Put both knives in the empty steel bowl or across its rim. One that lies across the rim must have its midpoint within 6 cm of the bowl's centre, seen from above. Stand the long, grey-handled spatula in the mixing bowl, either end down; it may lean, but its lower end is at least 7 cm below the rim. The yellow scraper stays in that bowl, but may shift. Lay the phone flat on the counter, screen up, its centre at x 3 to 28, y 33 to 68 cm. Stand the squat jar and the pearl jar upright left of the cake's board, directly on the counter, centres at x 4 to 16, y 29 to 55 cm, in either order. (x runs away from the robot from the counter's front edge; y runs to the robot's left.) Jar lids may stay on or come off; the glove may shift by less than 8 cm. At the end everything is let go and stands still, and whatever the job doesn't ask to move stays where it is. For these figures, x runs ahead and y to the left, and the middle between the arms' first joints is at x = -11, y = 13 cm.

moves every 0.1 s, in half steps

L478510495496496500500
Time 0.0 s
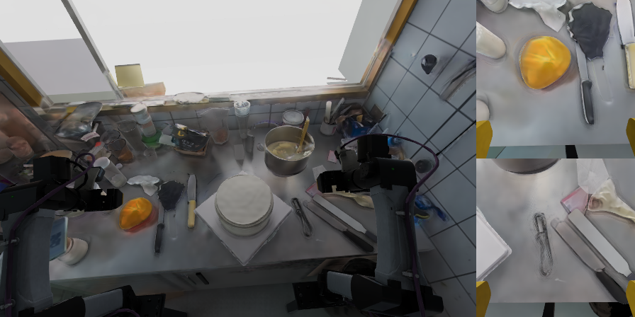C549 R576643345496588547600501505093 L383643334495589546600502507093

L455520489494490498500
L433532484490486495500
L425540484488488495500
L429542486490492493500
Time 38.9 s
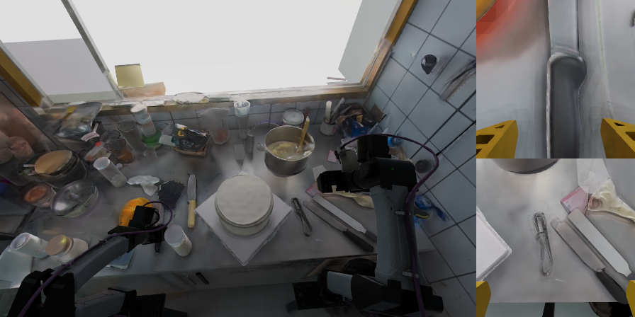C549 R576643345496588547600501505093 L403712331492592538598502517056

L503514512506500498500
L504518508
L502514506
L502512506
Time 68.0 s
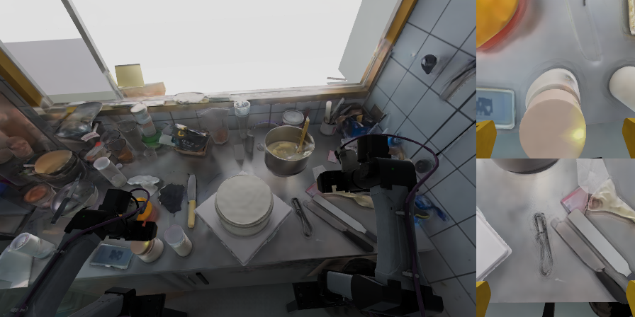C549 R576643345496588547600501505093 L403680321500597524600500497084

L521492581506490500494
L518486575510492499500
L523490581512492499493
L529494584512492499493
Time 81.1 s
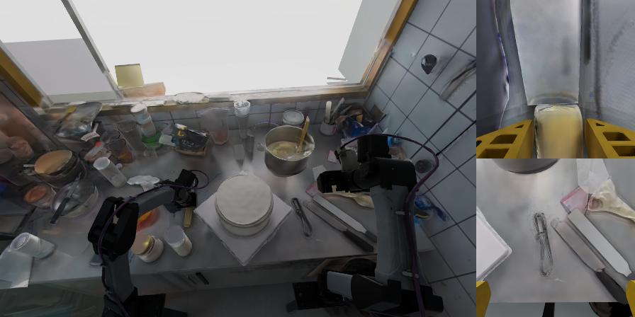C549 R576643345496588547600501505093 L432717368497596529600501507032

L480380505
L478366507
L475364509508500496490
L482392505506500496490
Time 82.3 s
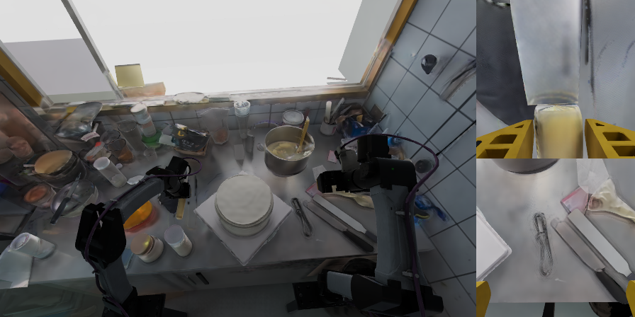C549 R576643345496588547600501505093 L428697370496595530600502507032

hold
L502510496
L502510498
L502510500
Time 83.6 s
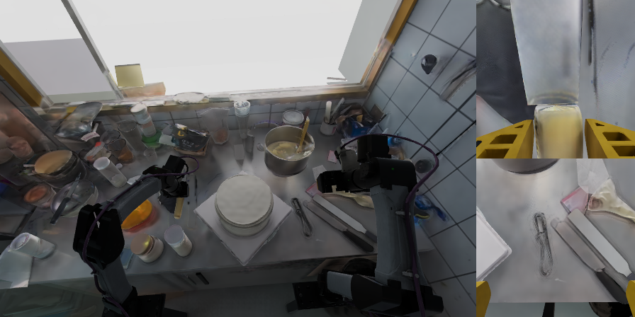C549 R576643345496588547600501505093 L424697369497596529600501508032

L415462473502500502490
L417446471
L443450473506504500490
L446456471
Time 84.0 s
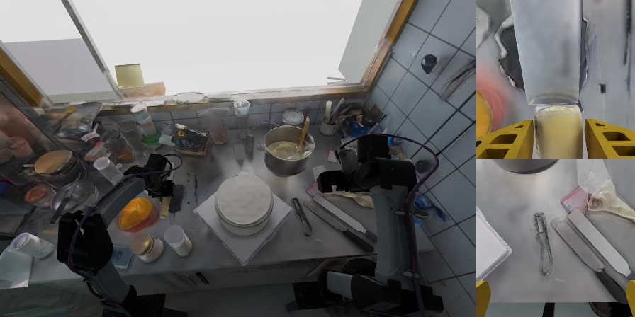C549 R576643345496588547600501505093 L412691368496595531599501510032

L440462467
L426462462500504500490
L438464466
L442462467
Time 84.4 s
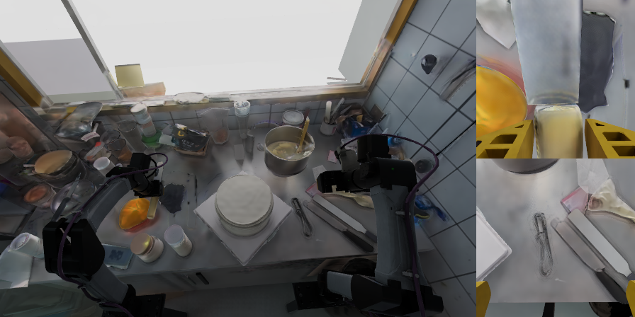C549 R576643345496588547600501505093 L400686366495595531599501511032

L442462467502506500490
L432458466
L442460471
L443456473510504501490
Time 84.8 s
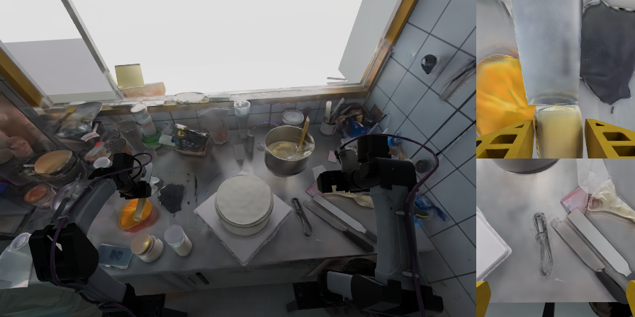C549 R576643345496588547600501505093 L389683362495595530599501512032

L445450477518506501490
L433444478524504501490
L445454481520504501490
L445460487520506501490
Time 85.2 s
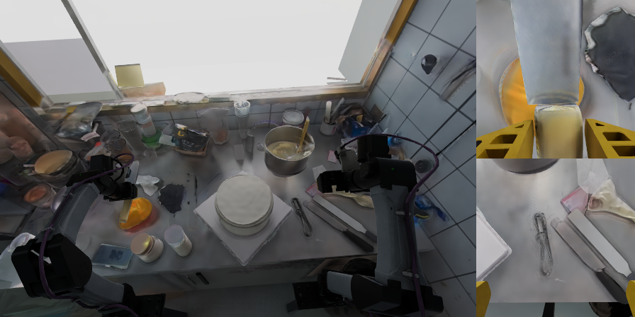C549 R576643345496588547600501505093 L378677358494593536599501513032

L444464491522508501490
L430458490524506501490
L444458495524506503490
L448454499526508503490
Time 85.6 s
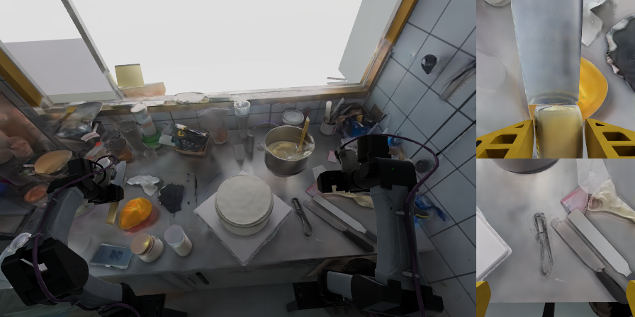C549 R576643345496588547600501505093 L367675355494591540599500515032

L446452501526508505490
L432446500528506506490
L440446503528506506490
L439440511532508508490
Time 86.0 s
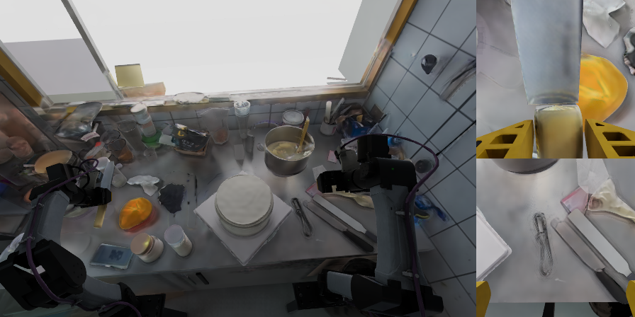C549 R576643345496588547600501505093 L356673352495589544599498516032

L437438516534508508490
L423438516536508508490
L435446518532506508490
L433460522528508508490
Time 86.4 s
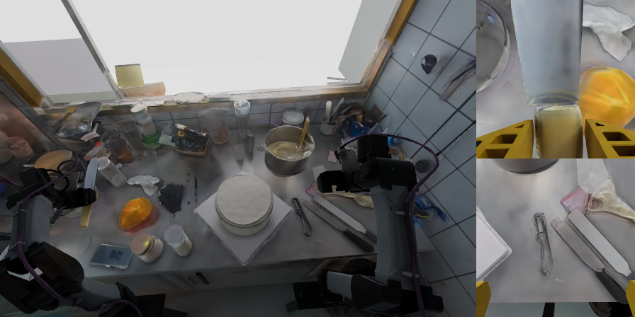C549 R576643345496588547600501505093 L345667351492584554599498517032

L430474528524508505490
L416482527522508505490
L429482524520506507490
L434492530508508506490
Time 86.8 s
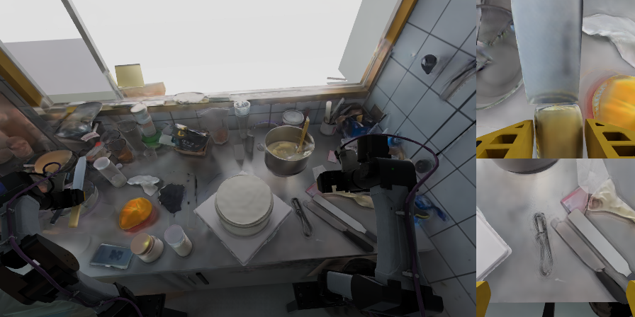C549 R576643345496588547600501505093 L333668351492582557598497517032

L438504539498510504490
L428518542488508501490
L449524521486504497490
L463544514480502495490
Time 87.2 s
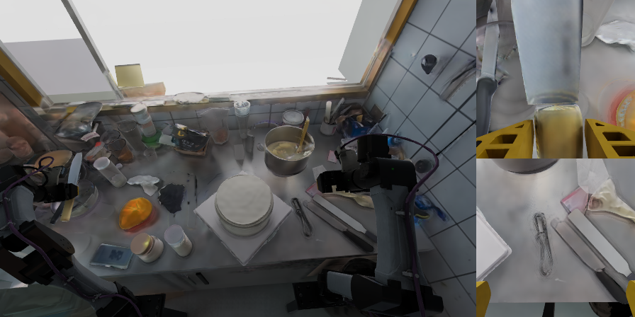C549 R576643345496588547600501505093 L323670358493584554599499514032

L471556514474502495490
L463566524470500498490
L471560518474500499490
L479562513470500496490
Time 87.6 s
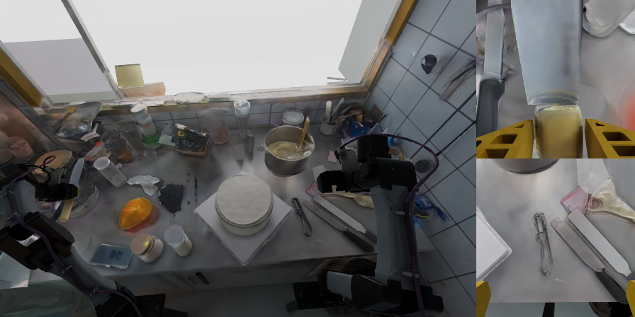C549 R576643345496588547600501505093 L315679361495590544599498516032

L487556515468502496490
L487552523474502499490
L495558518478502497490
L508548502482502495490
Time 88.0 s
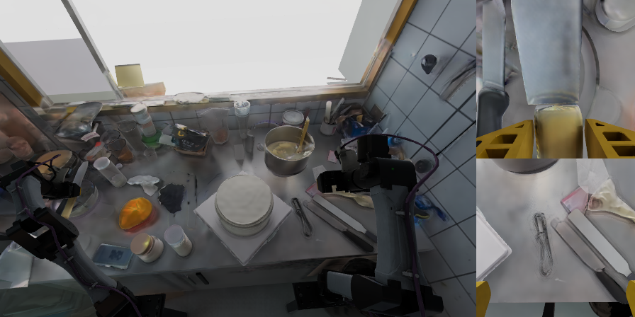C549 R576643345496588547600501505093 L311686365495593536599499516032

L504540502486502497490
L500532506490502499490
L497530512492502502490
L501530510492502500490
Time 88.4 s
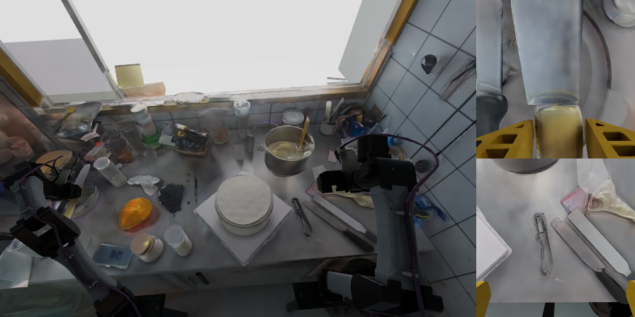C549 R576643345496588547600501505093 L310690366496594533599499516032

L504530508492502500490
L506528508492502500490
L505526510492502500490
L505528510492504500490
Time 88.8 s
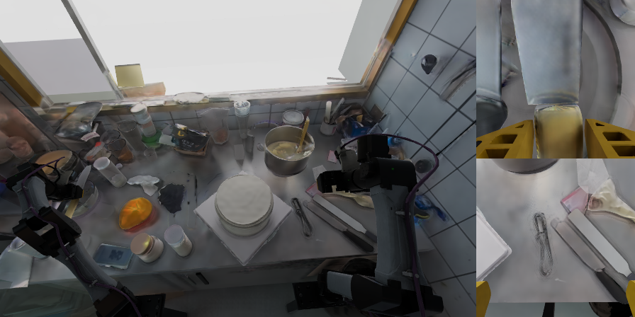C549 R576643345496588547600501505093 L309693367496595532599499516032

L505530510492504500490
L510528507492502500490
L510522505494502500490
L512516505494502500490
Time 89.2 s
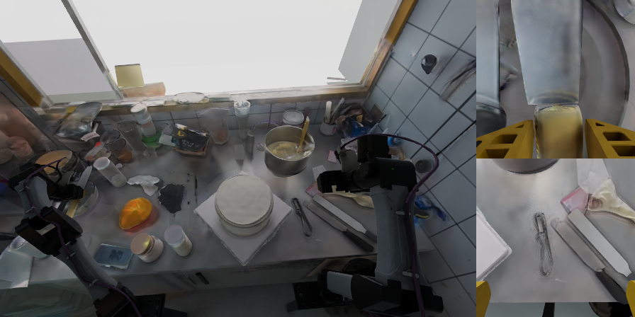C549 R576643345496588547600501505093 L309694367496595531599499516032

L510516505494502500490
L510516505494502500490
L510516505494502500490
L510514505
L506510502
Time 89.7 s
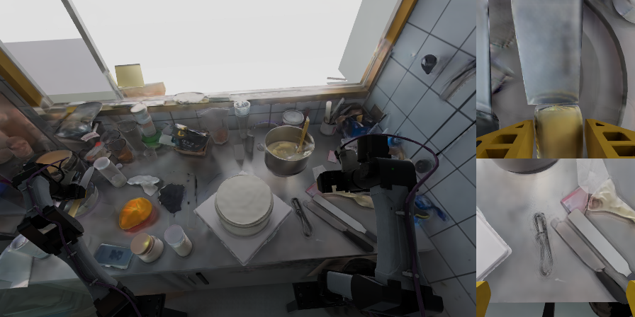C549 R576643345496588547600501505093 L310696368496595530599499515032

L502506498
hold
L498494498
L498494498
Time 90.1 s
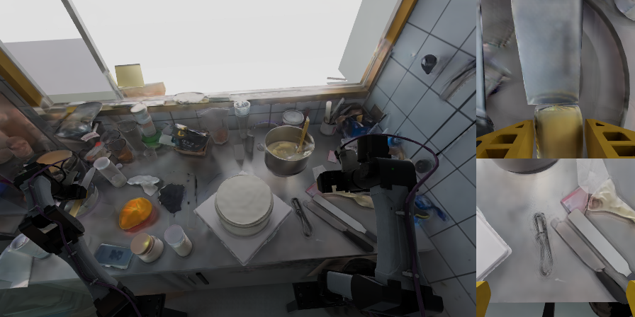C549 R576643345496588547600501505093 L310697368496596529599499515032

L498494498
L498496498
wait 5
L502498500500500500516
L502498500500500500516
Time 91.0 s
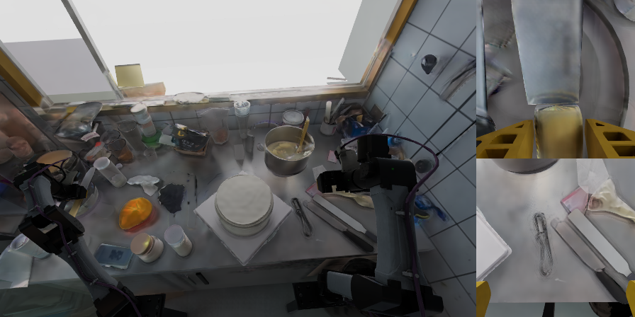C549 R576643345496588547600501505093 L310697368496596529599500515039

L502498500500500500515
hold
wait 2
L501480484
L502462470
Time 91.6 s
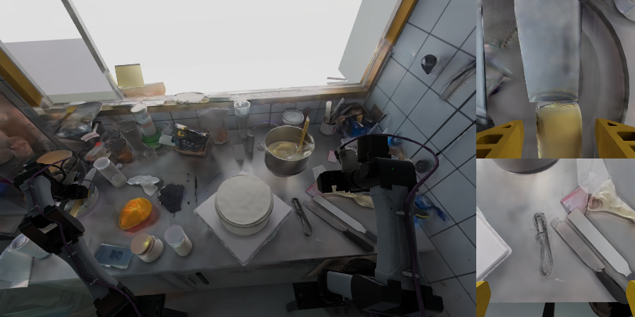C549 R576643345496588547600501505093 L310697368497596528599499515047

L506440458
L509418450
L520404437506502502500
L534404426
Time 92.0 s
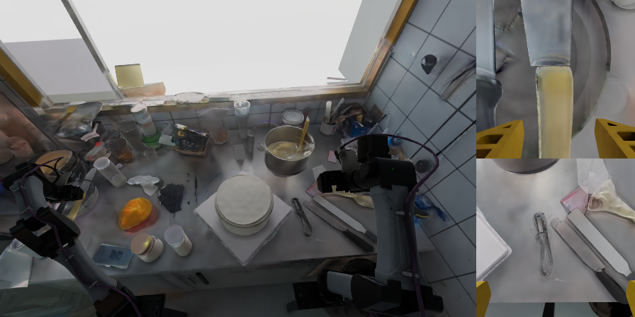C549 R576643345496588547600501505093 L312688361497596527599499515047

L544420432
L543432448506504502500
L528458474506504502500
L515480487
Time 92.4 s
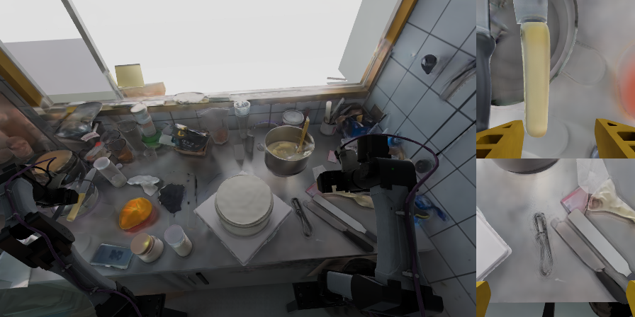C549 R576643345496588547600501505093 L318679352496596527599499515047

L502492498
L502496500
L500492502
L500492502
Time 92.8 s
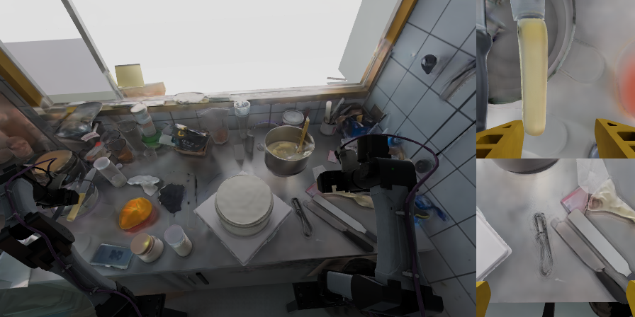C549 R576643345496588547600501505093 L319680351497596527599499515047

L498488502506502500500
L498488504506502502500
L498488504506502502500
L498488504
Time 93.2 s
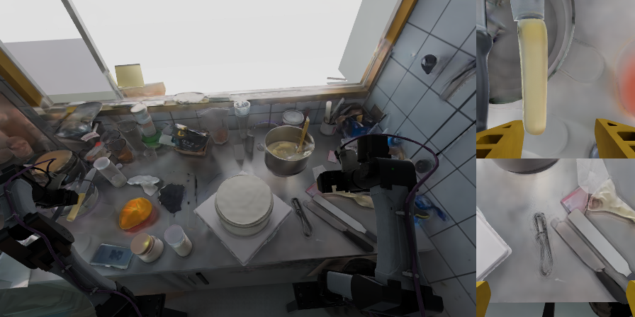C549 R576643345496588547600501505093 L319679351497596528599499514047

L500492504
hold
hold
hold
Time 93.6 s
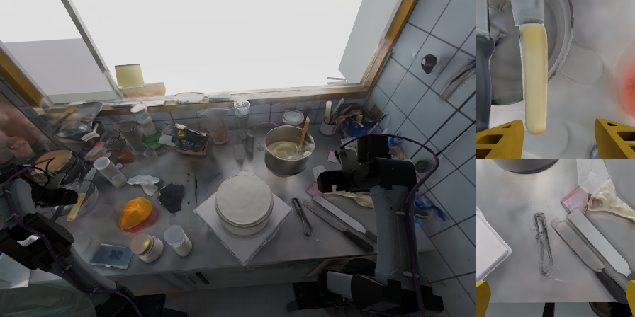C549 R576643345496588547600501505093 L319678352497596529599499513047

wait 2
R508508496500508502500
R518516493498518504500
R533530486498532506500
R545536483498544506500
R551538481502552506494
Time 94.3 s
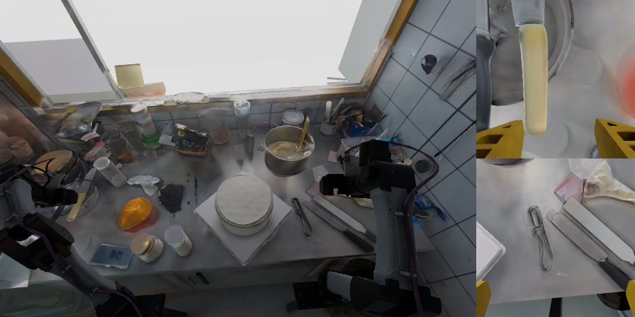C549 R580649342499590543599505491092 L319678352497596529599499513047

R557536483504556506494
R563540484504558506494
R565540484502560504500
R567542484502558504495
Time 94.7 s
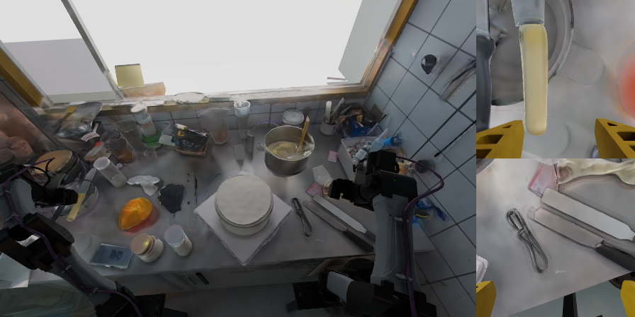C549 R588656338506592539593509464084 L319678352497596529599499513047

R567544482502558504500
R563540482502560504500
R555534483502558502500
R551530487502558502495
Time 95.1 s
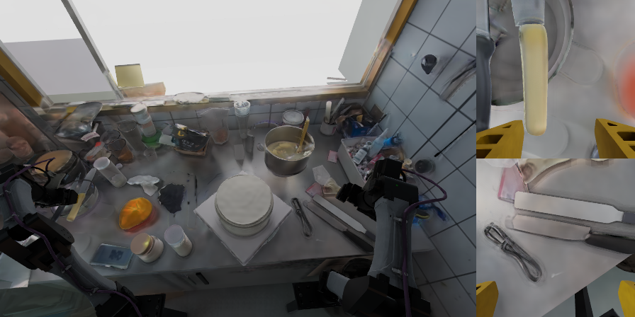C549 R596664335512593535579512440081 L319678352497596529599499513047

R551530485500560502495
R555532483500562504494
R555536481498562504500
R557544479496562506500
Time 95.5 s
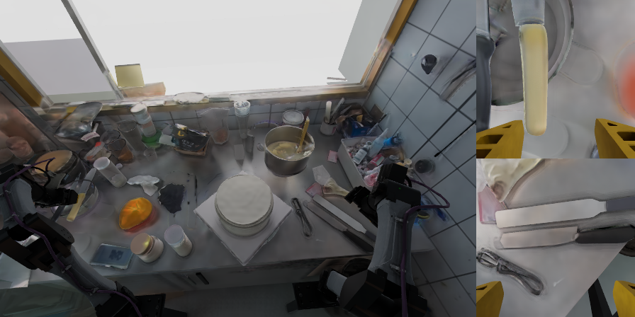C549 R602668332518594530559514420074 L319678352497596529599499513047

R557550479494560506500
R557554479492560506495
R557552479492560506495
R557550479492560506495
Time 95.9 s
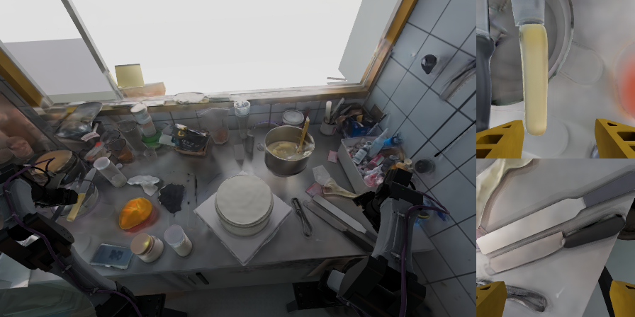C549 R609674329521595522534514407069 L319678352497596529599499513047

R555550477494562506500
R553548477492560506495
R550548475492560508500
R550548475492560508500
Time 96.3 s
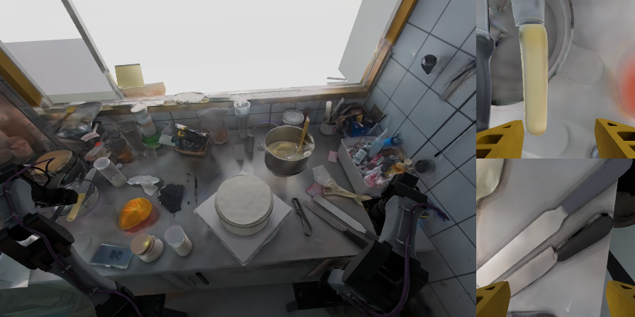C549 R616681327520597514506513401064 L319678352497596529599499513047

R550548473492562506500
R554552471490560505495
R558558467490560507495
R562562465490560507500
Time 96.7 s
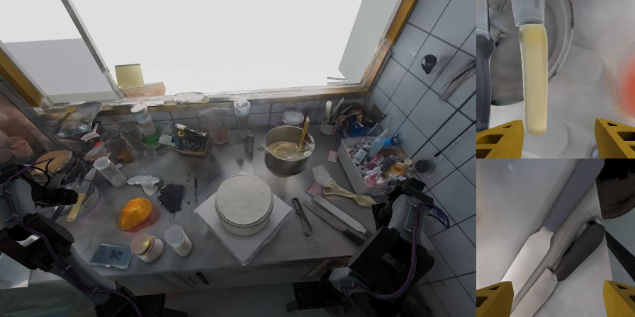C549 R624688323518598505477509403060 L319678352497596529599499513047

R562560465490560505500
R560554467490558505491
R554546471490554503491
R545532479492544502495
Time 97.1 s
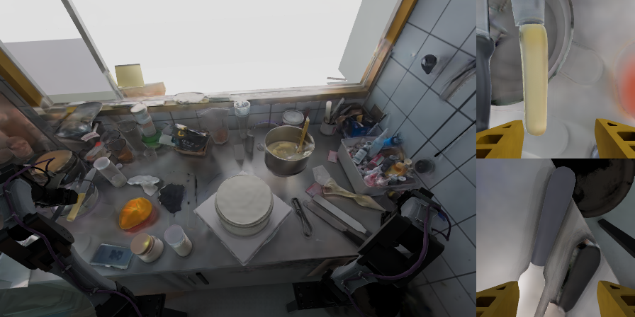C549 R631697319512599497451504413051 L319678352497596529599499513047

R541520484492536500500
R539514486494532498500
R535516482492530500500
R529516480492526502500
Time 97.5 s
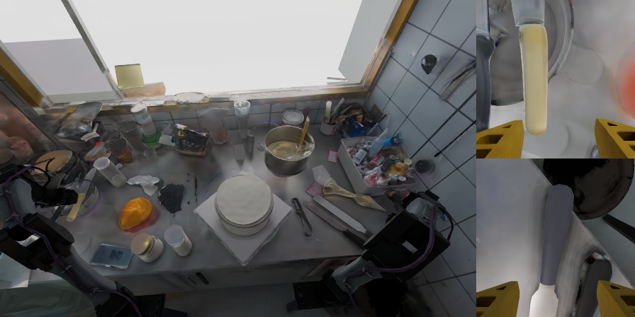C549 R635700318511599496439503421051 L319678352497596529599499513047

R525514483490522501500
R523512485492520500500
R521512485490520501500
R519514481490520501500
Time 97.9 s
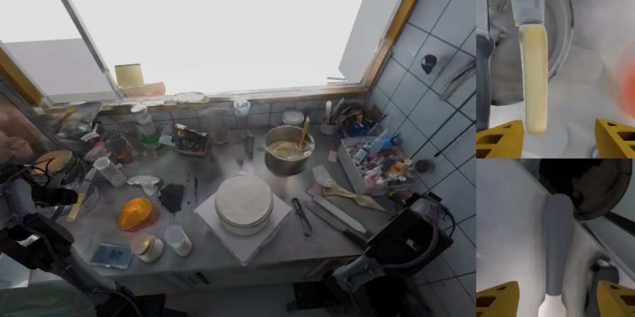C549 R638702318509599495433502426051 L319678352497596529599499513047

R519512481490518501500
R511508483490512501500
R511504485492508500500
R509502486492506500500
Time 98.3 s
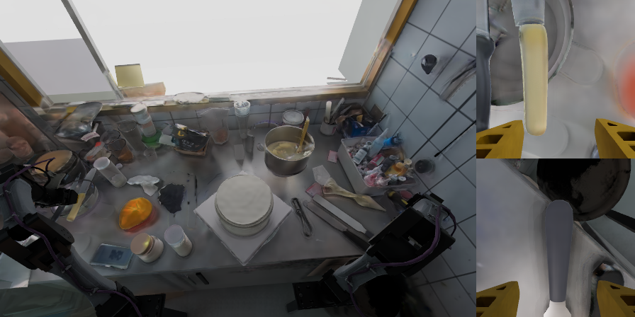C549 R639703318509599494430502429051 L319678352497596529599499513047

R507502486492506500500
R507502486492504500500
R507504486490504499500
R507504488492504502500
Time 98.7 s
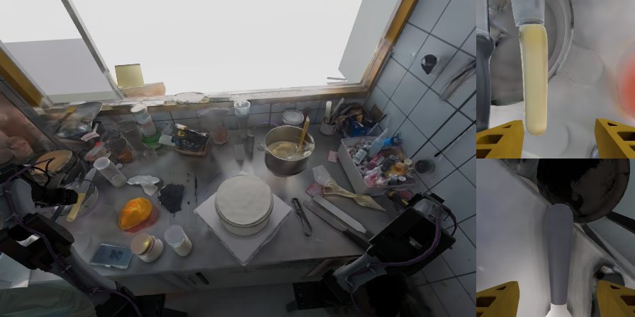C549 R640703317509599493429501430051 L319678352497596529599499513047

R503504490494502502500
R496502492
R492500494
R492500496
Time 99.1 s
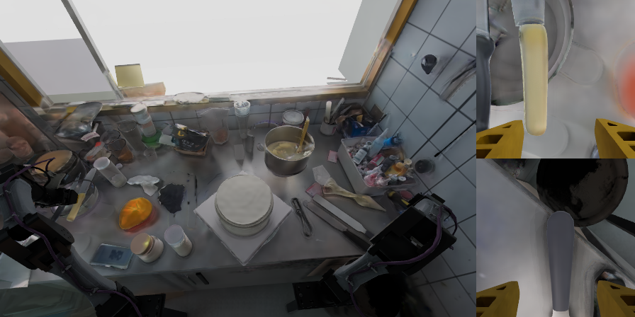C549 R641703316510599491428501430051 L319678352497596529599499513047

R492500496
R492500496
R494500498
R496500498
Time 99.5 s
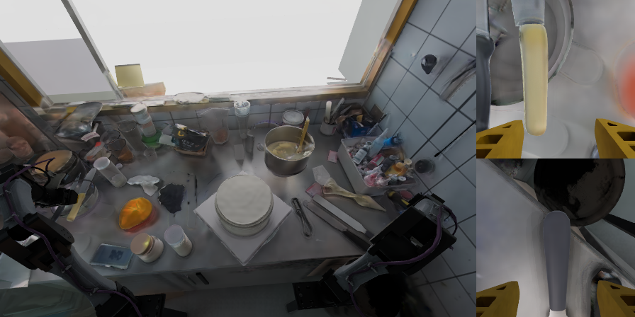C549 R640703316509599490428499430051 L319678352497596529599499513047

hold
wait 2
R500522496
R502538492
R502546492
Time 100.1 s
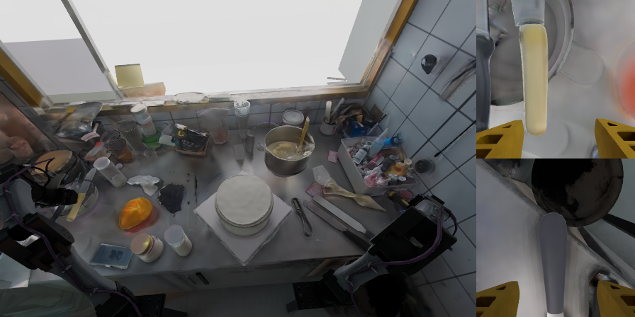C549 R640705315508599489427498431051 L319678352497596529599499513047

R506552496
R510552503
R510548507
R510542507
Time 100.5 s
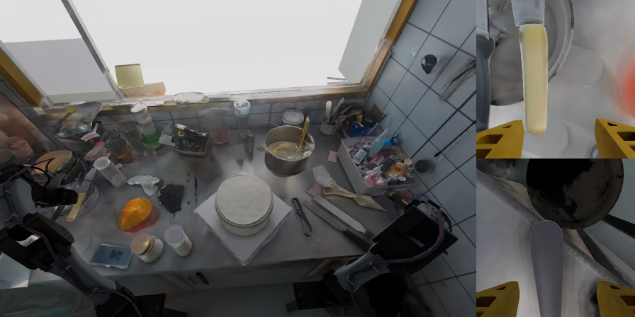C549 R640710314507599489427498432051 L319678352497596529599499513047

R510534507
R508534504
R506534504
R504536502
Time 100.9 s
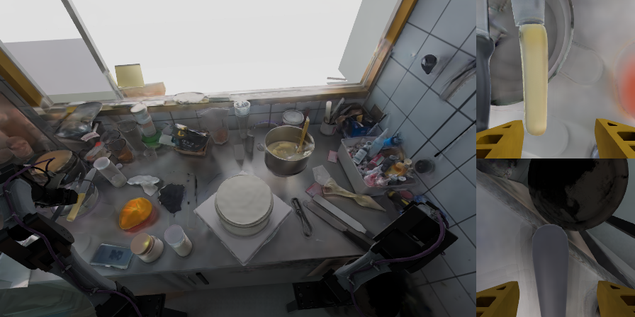C549 R640713314508599489427498431051 L319678352497596529599499513047

R504536504
R504530502
R504524504
R504520502
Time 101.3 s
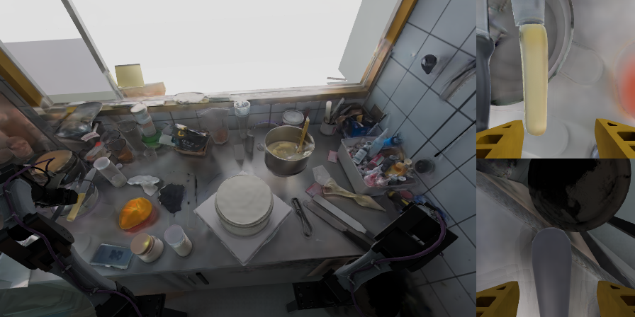C549 R641715314508599490427499431051 L319678352497596529599499513047

R502518502
R500518502
R500518502
R500516502
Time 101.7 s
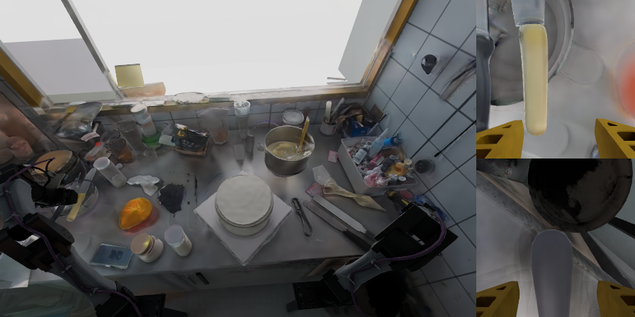C549 R641716314508599490428499431051 L319678352497596529599499513047

R502510502
R502504502
hold
hold
